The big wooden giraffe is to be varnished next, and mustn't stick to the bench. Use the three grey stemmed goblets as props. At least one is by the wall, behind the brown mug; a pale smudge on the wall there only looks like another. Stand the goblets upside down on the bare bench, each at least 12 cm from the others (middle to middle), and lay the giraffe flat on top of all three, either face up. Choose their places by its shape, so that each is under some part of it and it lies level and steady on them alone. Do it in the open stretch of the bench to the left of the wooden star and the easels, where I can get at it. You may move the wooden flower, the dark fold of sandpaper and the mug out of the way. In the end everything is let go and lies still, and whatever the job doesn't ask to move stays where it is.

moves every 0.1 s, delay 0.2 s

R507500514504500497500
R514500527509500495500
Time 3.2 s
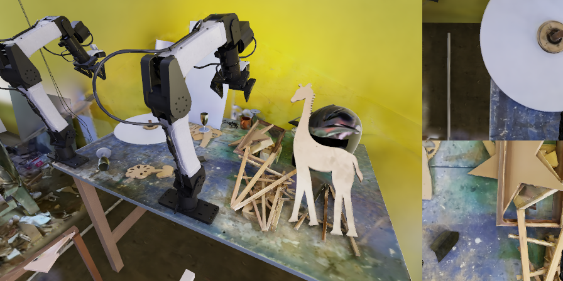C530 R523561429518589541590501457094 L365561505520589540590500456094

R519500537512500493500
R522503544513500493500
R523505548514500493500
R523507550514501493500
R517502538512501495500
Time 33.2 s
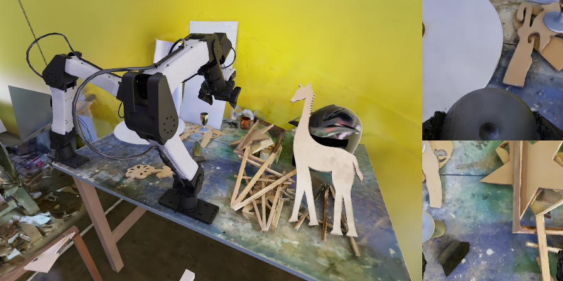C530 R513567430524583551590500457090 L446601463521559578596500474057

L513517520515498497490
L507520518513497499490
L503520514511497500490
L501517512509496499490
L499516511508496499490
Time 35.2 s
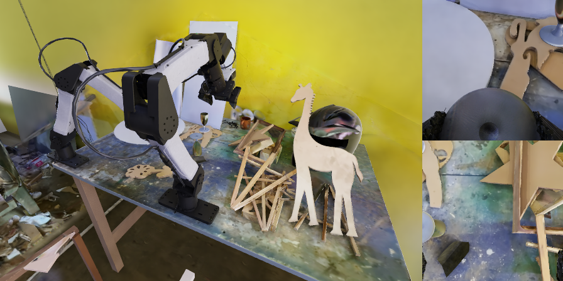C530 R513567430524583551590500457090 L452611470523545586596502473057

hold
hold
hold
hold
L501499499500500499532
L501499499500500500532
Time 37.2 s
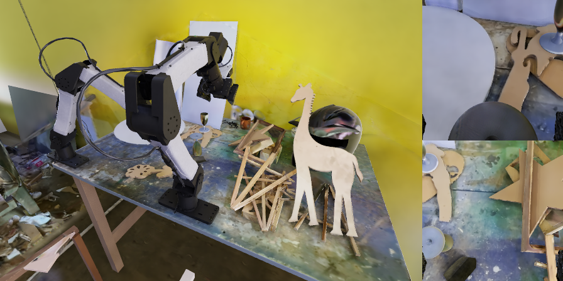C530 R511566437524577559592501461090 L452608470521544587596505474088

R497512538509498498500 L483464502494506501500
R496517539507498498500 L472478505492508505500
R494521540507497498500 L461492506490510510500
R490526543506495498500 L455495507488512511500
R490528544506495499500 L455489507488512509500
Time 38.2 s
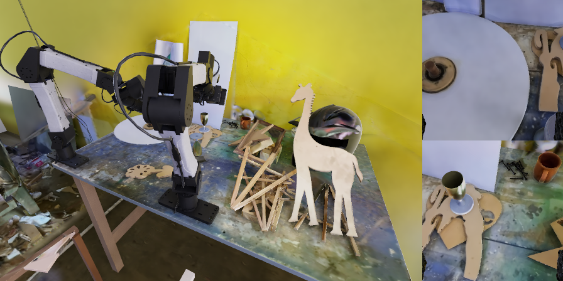C530 R501576464516563576598502478090 L430589477528558576592505462088

R488536533502496499500 L454498501489513509500
R491532524500497499500 L465497499491511507500
R491531525501496499500 L465497497490512506500
R490530528502496499500 L464501495489514508500
R486537532501494499500 L456499497487515508500
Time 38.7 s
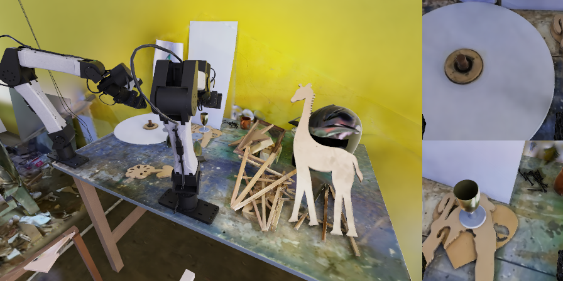C530 R498583475512560579599502483090 L417585480529566569589507455088

R484543533500493499500 L455493499488514505505
R484541532501493498500 L458491499489513503505
R484538533502493498500 L462490499490513502500
R487529524502494498500 L476493495492512500500
R491518514502495498500 L479487496494512498500
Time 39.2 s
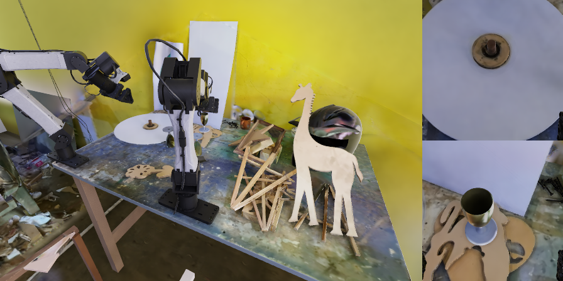C530 R494594487509559580599501488090 L399581485528575560587507451092

R494508507502496499500 L478482498494512497500
R494507504501497499500 L473476503495510496500
R494510502500497499500 L479478500496510495500
R494511501499497500500 L485482495497512496500
R495512500498497500500 L488486493497513496500
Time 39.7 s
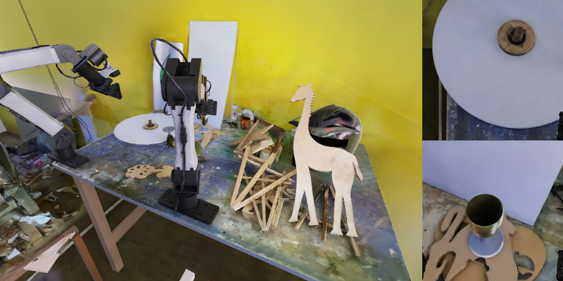C530 R492597491508557582600500491090 L385577490526580553587505451092

R496513499497498500500 L490485494497512496500
R497511498 L493485495498512495500
R498507498 L497486494499512495500
R500503498 L500489494499511496500
L502491494499511496500
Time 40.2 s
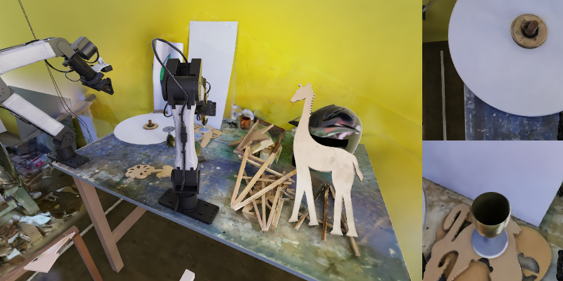C530 R491599492506557582600500493090 L377573492526583549586503449092

L503491495500510496500
L502491496500509495500
L502490496500509495500
L504491496501508495500
L508492496501508495500
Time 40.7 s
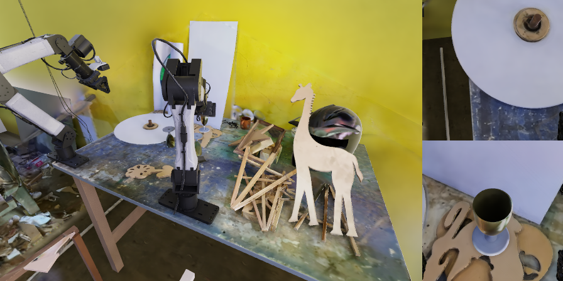C530 R491600491506558581600500493090 L373572492527585546584503446092

L510493495501508495500
L509493495502507494500
L509492496502507494500
L509492496502506494500
L508493496502505495500
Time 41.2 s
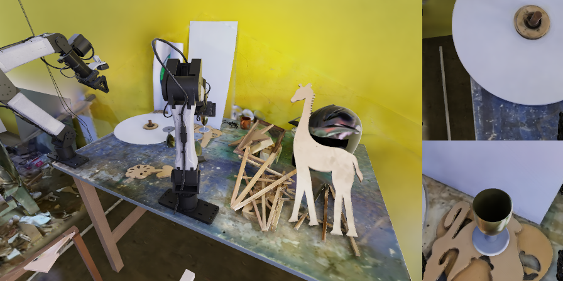C530 R491600491506558581600500493090 L372572492527585544583502445092

L506493497503504496500
L504493498503503497500
L503495500502501498500
L502498502
L501499503
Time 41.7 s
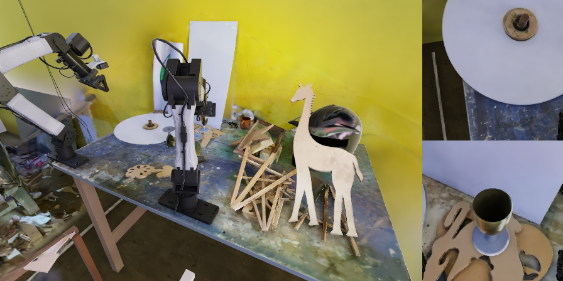C530 R491600491506558581600500493090 L374570490533584544580499441092

L501499503
L501499503
L501499503
L501499503
L501500502
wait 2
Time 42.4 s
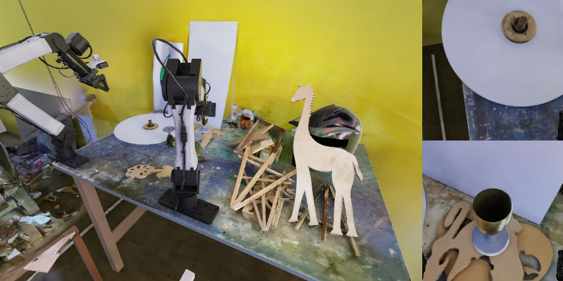C530 R491600491506558581600500493090 L374570491534583544580499440092

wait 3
R503504508503500500494
R505509516505501500494
R505523521503501500480
R505533521500501500483
R505533519499501500491
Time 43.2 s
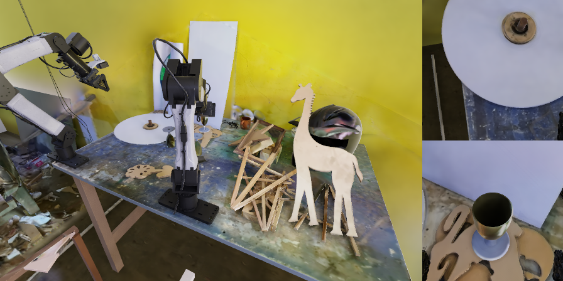C530 R491601493506557582600499493081 L375570491534583544581499441092

R505520522501501500494
R506508525503501500494
R506499528505501500500
R506493526506501500500
R506492524505501500500
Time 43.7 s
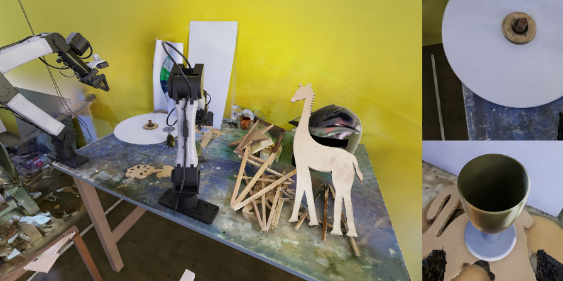C530 R491616497506562578600499494063 L375570491534583544581499441092

R505493521504501500500
R505493521504501500500
R505495519503501500500
R505496518
R505496518
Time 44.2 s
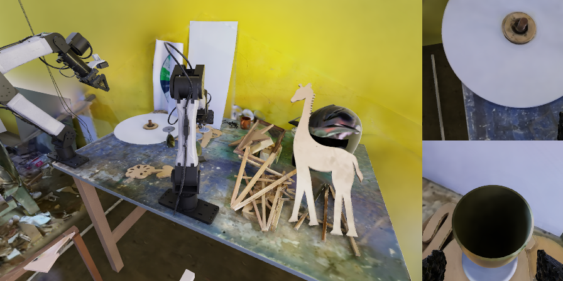C530 R492616503506560580600499493063 L375570491534583544581499441092

R505496514
R504497511
R504498508
R504498508
R504498508
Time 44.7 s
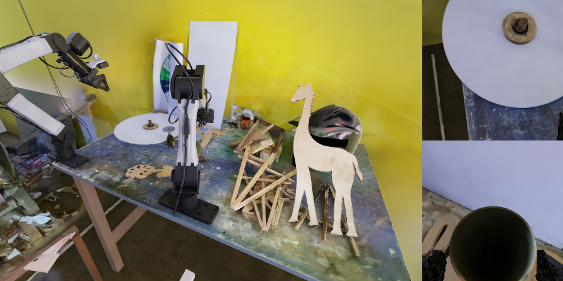C530 R492615506506559581600499493063 L374570491534583544581499441092

R504498508
R504499506
R503500503
R502501501
hold
hold
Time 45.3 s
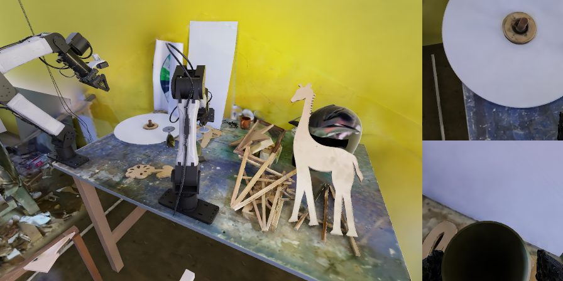C530 R493614508506558581600499493063 L374570491534583544581499441092

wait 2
R500500500500500500468
R500500500500500500468
R500500500500500500484
R500500500500500500491
R500500500500500500491
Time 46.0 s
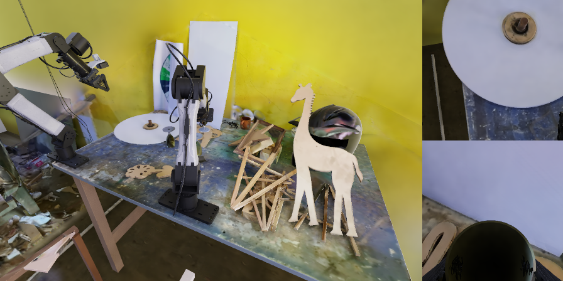C530 R493615508506558581600499493041 L374570491534583544581499441092

R500500500500500500491
R500488500
R500475500
R500463500
R500454498
R500459496
R500465495
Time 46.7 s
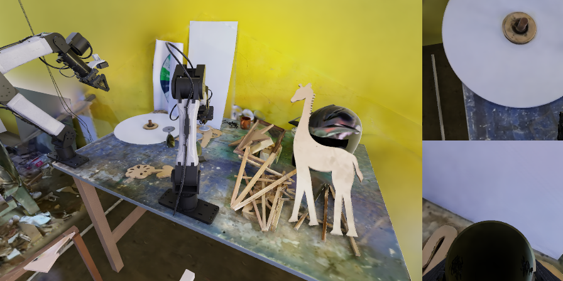C530 R493612509506560580600499493041 L374570491534583544581499441092

R499475495
R499481495
R499481497
R500485499
R500493500
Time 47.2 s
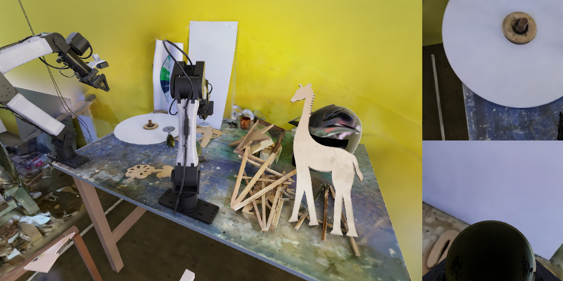C530 R493605508506560580600500493041 L374570491534583544581499441092

hold
R500503500
R500502500
R500502500
R500502500
R500502500
R500502500
R500502500
R500502500
R500502500
R493503496496499508490 L512495502503500492500
R487503491492499515490 L524489504505500485500
R482496489490499522490 L535486503508500478500
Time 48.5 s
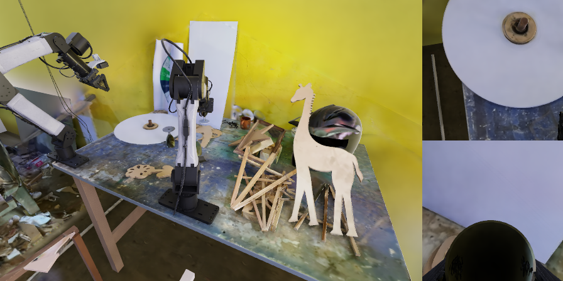C530 R493602508506558581600500493041 L375570491534583544581499441092

R479485489491499526490 L541487500508500473500
R477477490492500528490 L544486497508501471500
R475474488491500530490 L546483498508501469500
R474472487491499530490 L547481498509502469500
R474472486490499531490 L546480498509502468500
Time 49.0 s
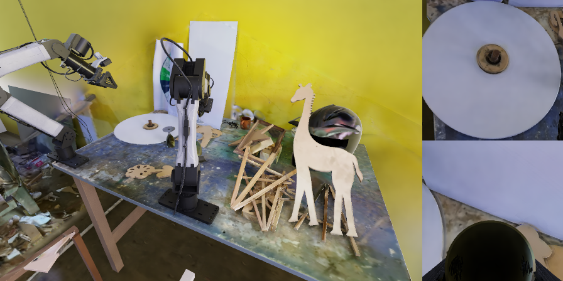C530 R488600506492565575597522492041 L387567491551569550578486439092

R474473485490499531490 L544477498510502468500
R474473485490499531490 L542474498510501468500
R473472485490498531490 L541472498511500468500
R473470485490498531490 L539471498511500467500
R473468485490498532490 L536470499511499466500
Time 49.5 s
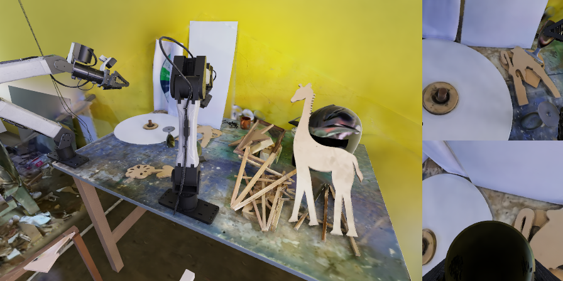C530 R481592503470566569585552487041 L404565487573545551567468433092

R472468485490498532490 L533466499511499465500
R473469485490498532490 L533468498510499467500
R474468486490498531490 L533474497509500469500
R475466486490498531490 L533483496508501472500
R476464486491498531490 L532492495506501474500
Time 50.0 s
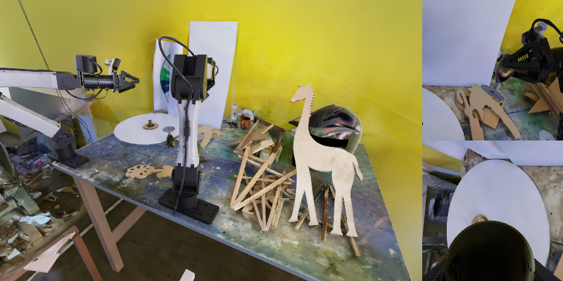C530 R474584500449558563563576480041 L420561484586514550550455426092

R477464486491498530490 L531495495505501476500
R479465488493497527490 L527491495505500477500
R482468491495497523490 L518485497505499479500
R482469492497497521490 L506482499504498483500
R482471491497497520490 L496483500503498487500
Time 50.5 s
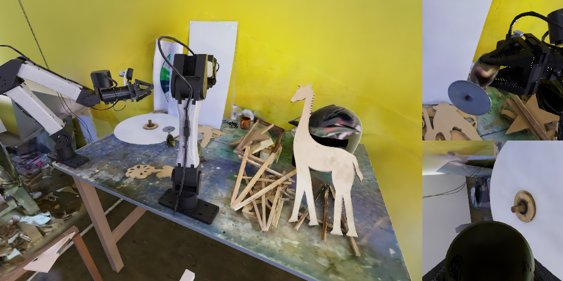C530 R467576497433547558536588470041 L436567481589497546538449423092

R483474491498497518490 L493487501502498491500
R483479490498497517490 L494495500501499495500
R484483490497497515490 L495501500
R485485491497496514490 L495504500
R486484491498496513490 L496504500
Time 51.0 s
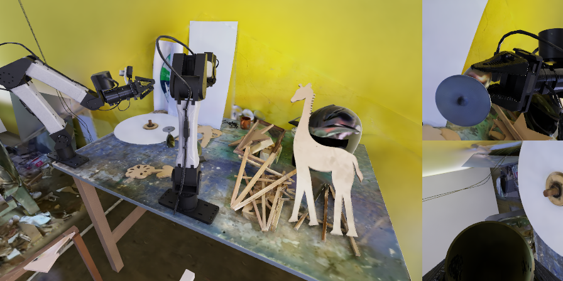C530 R464569496426535557518593466041 L438561481587485546533448421092

R485486490498496512490 L498502501
R485487489498496512490
R485487489498496511490
R486489491499496508490
R487490492500495506490 L500502501
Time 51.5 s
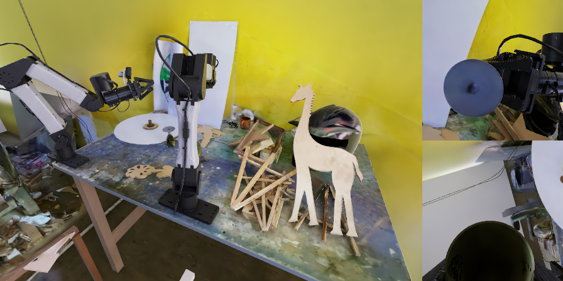C530 R462566495423527557505593463041 L437562481587483547532447421092

R488492492500495504490 L500502500
R489494492500495503490 L500502500
R490496492500496502490 L500502500
R490496493500496502490
R491496493500496502490
